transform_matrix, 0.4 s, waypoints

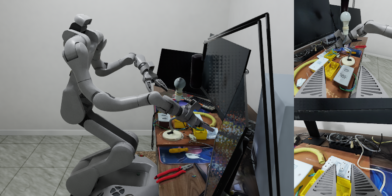R 606 -134 79, 74 39 -55, 45 -89 -3, 43. L 292 77 217, 50 -76 -42, -84 -55 -1, 104. Base. Camera 432 -1535 760, -13 93 -34, 99 13 0
right matrix: 0.500 0.449 0.741 0.606 0.223 -0.893 0.391 -0.134 0.837 -0.031 -0.546 0.079; gripper: 0.043
left matrix: 0.228 -0.836 0.500 0.292 -0.355 -0.549 -0.757 0.077 0.907 -0.005 -0.421 0.217; gripper: 0.104
base: 0.000 0.000 0.000

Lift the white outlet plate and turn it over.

right matrix: 0.501 0.430 0.751 0.629 0.215 -0.902 0.373 -0.125 0.839 -0.026 -0.544 0.057; gripper: 0.045
left matrix: 0.228 -0.835 0.501 0.292 -0.355 -0.550 -0.756 0.077 0.907 -0.005 -0.422 0.217
base: 0.000 0.000 0.001
